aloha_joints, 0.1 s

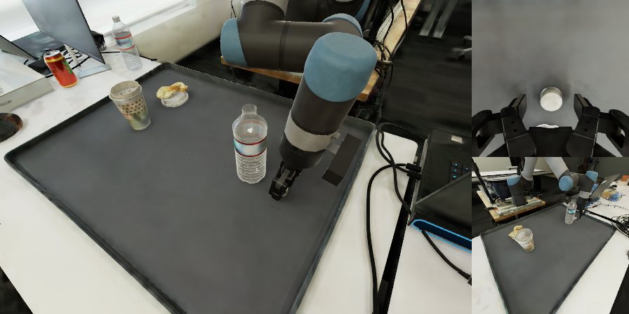R joints -165 -54 97 -130 -100 -74, 576 255 34, -1 -18 -98, 100 0 -1, 60. Camera 874 370 454, -53 -43 -73, -57 82 -7
[-2.873, -0.943, 1.692, -2.267, -1.740, -1.299, 0.70]

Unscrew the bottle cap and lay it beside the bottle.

[-2.847, -1.041, 1.607, -2.081, -1.738, -1.274, 1.00]
